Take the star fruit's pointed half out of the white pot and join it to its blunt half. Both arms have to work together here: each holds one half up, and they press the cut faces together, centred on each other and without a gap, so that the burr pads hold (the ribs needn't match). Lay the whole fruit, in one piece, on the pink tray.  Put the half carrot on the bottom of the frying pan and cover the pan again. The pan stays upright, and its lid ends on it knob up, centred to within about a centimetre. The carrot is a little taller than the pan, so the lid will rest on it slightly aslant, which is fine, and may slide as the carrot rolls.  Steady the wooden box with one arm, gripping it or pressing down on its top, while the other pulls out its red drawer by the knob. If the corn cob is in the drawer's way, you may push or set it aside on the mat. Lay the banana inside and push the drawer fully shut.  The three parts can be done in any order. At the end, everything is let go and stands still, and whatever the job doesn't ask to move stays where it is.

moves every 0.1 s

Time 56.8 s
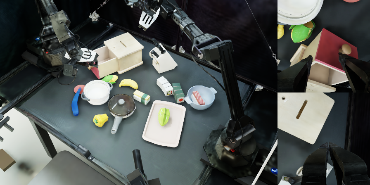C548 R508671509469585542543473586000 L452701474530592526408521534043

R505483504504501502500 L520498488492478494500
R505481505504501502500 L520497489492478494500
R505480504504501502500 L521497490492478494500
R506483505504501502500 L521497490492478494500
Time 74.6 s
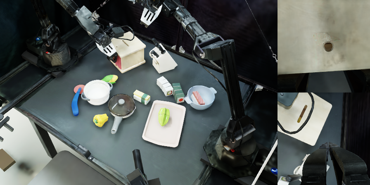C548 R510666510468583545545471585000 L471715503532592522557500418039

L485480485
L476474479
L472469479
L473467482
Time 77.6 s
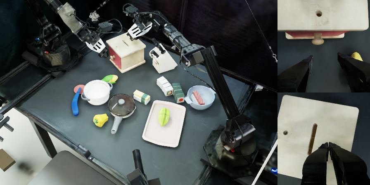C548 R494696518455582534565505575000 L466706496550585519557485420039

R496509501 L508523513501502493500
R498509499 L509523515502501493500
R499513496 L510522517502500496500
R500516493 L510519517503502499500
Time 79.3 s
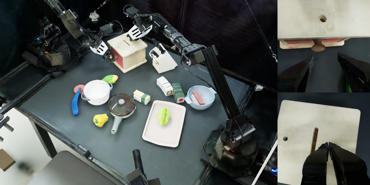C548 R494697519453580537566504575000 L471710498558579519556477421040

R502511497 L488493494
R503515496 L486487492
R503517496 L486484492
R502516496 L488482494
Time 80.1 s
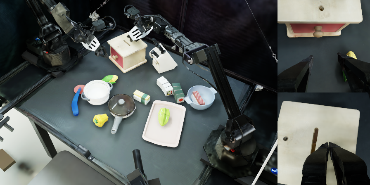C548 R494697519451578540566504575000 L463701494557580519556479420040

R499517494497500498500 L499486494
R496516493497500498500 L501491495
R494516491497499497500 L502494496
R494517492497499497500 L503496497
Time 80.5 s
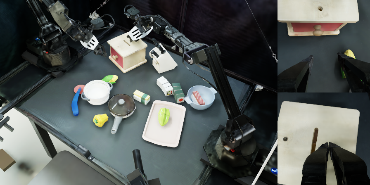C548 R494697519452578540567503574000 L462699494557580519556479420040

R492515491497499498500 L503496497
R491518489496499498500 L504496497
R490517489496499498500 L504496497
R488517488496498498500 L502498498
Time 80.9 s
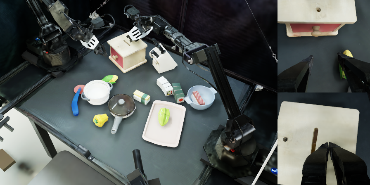C548 R494697519452578541568503574000 L462698493558579519556478420040

R486518487497498498500
R486517487497498498500
R486517488497498498500
R487517488497497498500
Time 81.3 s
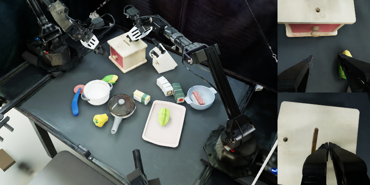C548 R494697519453578541568503573000 L463698493558579519556478420040

R486517488497497499500
R486517487497497499500
R486518487496497498500
R488516488497497498500
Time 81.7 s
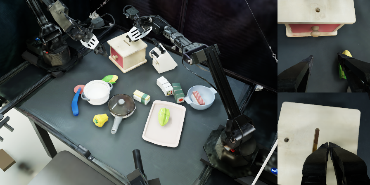C548 R493697518453578541568503573000 L463698493558579519556478420040

R489518488497497498500
R489517488497498499500
R488515489497498499500
R489517489497498498500
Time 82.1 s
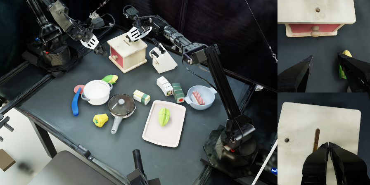C548 R493697518452578541568503573000 L463698493558579519556478420040

R490516489497497498500
R489517489496497498500
R489517488496497498500
R489516489497498499500
R490517488497498499500
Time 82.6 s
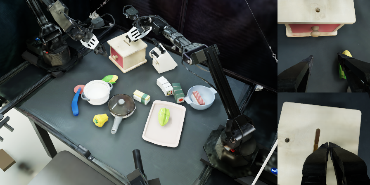C548 R493697518452578541568503574000 L463698493558579519556478420040

R489516489497498499500
R489516489497497498500
R490515490497498498500
R490516489496498498500
R491518489496497498500
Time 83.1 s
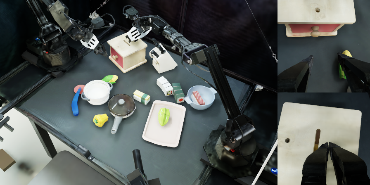C548 R493697518453578541568503574000 L463698493558579519556478420040

R490516489497498499500
R490516489497498499500
R491516489497497498500
R491516490497498498500
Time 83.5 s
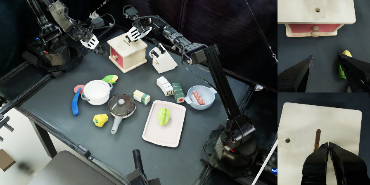C548 R493697518452578541568503573000 L463698493558579519556478420040

R490515490497498498500
R491517490497498498500
R491516489497498499500
R490518488496497498500
R491515490497498498500
R491517489496498498500
R491515489497498499500
R491516489497498498500
R491515490497498499500
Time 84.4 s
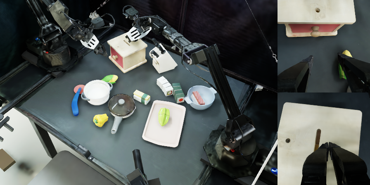C548 R493697518452578541568503573000 L463698493558579519556478420040

R491516490497497498500
R490515490497498499500
R491516489497498498500
R500500500500500500500
hold
R499502499
R500503499
R499492499
R498480500
R501468496 L502496502
R507457495 L504491504500500502500
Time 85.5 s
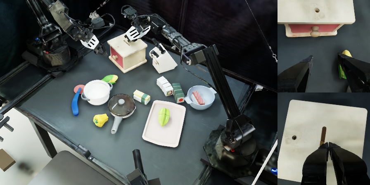C548 R492695515454580537567504574000 L463697493558580518556478420040

R511449495503501502500 L505487506
R520445490504502503500 L511484510500499504500
R528453486503502502500 L516480513499500505500
R531457484503502502500 L518479516499499506500
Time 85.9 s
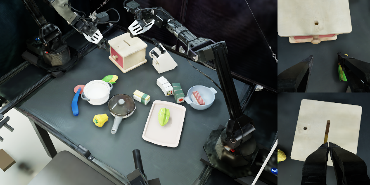C548 R496684508453580537566505575000 L467691497554582518555482419040

R537462486504502502540 L522485518498498505500
R541466486504502502540 L525492519498498506500
R541469485503502502540 L527496520498499505500
R530476494503502501532 L519496513498499503500
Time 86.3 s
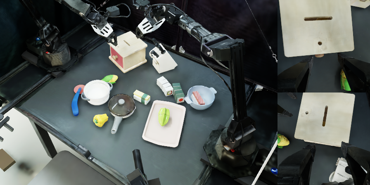C548 R506676501453580537566504575048 L475689503547586519557486419040

R529478493503502501518 L519498512499499503500
R533478488503502501508 L523499515499500503500
R540476485503502502500 L528499520499500504500
R531479493503503502500 L520498515
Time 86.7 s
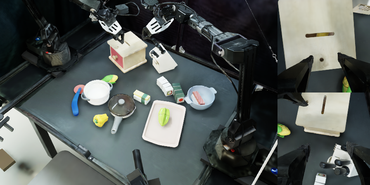C548 R515672494453580537566504575060 L482690508542589518557490419040

R531481493503503501500 L520498514498499502500
R532482488503502501500 L524498516498500503500
R536480485503502501500 L528497520499499504500
R534481490503502501500 L530498523499499504500
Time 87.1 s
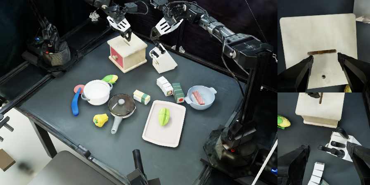C548 R523668488453579538566504575060 L491690514536591518557493418040

R529485493502502501500 L533498524499499505500
R522489496 L528497522499499504500
R515491500 L525497520499499503500
R511495504 L523496516499500502500
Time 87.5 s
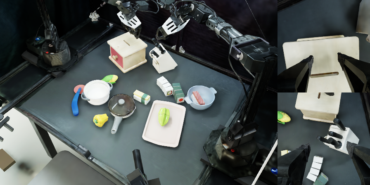C548 R528665485452579538566504575060 L500692521530594517558497418040

R508495505 L521495516499500502500
R508494506 L518495513
R508496506 L515494511499500501500
R508495506 L512493509
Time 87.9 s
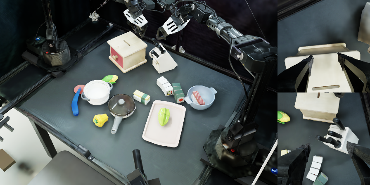C548 R529665485452579539567504574060 L506692525526595517557499418040

R506494505 L509493507
R503496503 L508493506500499499500
R501497502 L507493506
R500497502 L507493505500500499500
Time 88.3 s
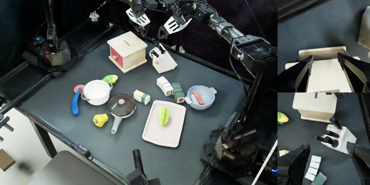C548 R530665486453579539567504574060 L508693526525595517557499418040

R500497502 L506493507
R500499502 L506492506500500499500
R500498502 L505492505
R500498501 L504492503
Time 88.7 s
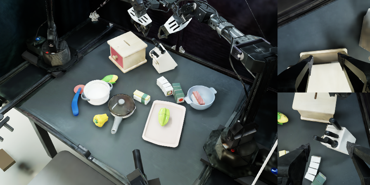C548 R530664486453579540567503574060 L510693528523596517557500418040

L502493503
L502492502
L502492502
L502491501
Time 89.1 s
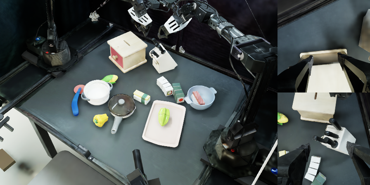C548 R530664486453579540567503574060 L510693528524596517557500418040

L501493502
L501493501
L501494501
L501495500
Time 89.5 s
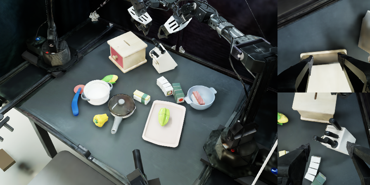C548 R530664486453579540567503574060 L510692528525596517557499418040

L500498500
hold
hold
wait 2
L499507500
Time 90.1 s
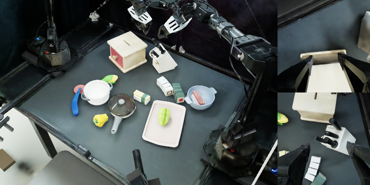C548 R530664486453578540567503574060 L510691528526595517557499418040

L499515498
L497525498
L494532497499499502500
L492532496499499503500
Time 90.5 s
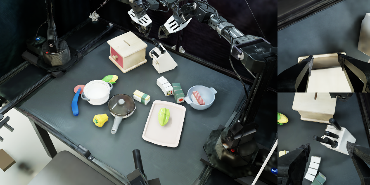C548 R530664486452578540567503574060 L511695528528595517557497418040

L490530495499499504500
L489522494500500503500
L488517493500500503500
L487512493500500503500
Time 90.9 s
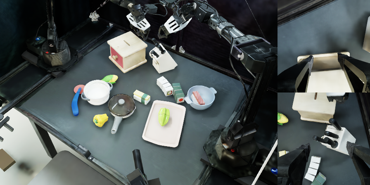C548 R530664486452578540567503574060 L509700528527595517558498419040

L488509491
L488506491
L488506491
L487507491
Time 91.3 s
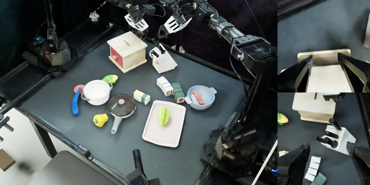C548 R530664486452578540567503574060 L507700527527595517559498419040

L486508490
L488509491499501503500
L490509491499501504500
L496505494499501504500
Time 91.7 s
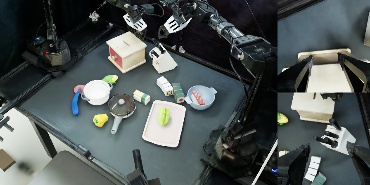C548 R530664486452578540567503574060 L505699527528594517559498419040

L500500497499501504500
L500485497499501503500
L499474496
L489464490500500501521
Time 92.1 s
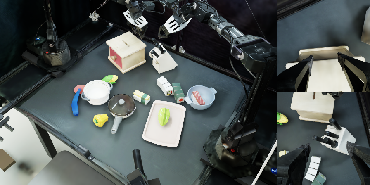C548 R530664486452578540567503574060 L505693526525595516558498419044

L481458486500500500521
L480465484500501500512
L482474486
L489488491
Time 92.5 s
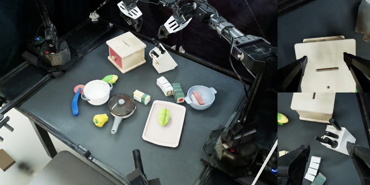C548 R530664486452578540567503574060 L499681523526595516558498419060

L495498494
L498504496
L499504496
L499505496
L499504496
L499504496
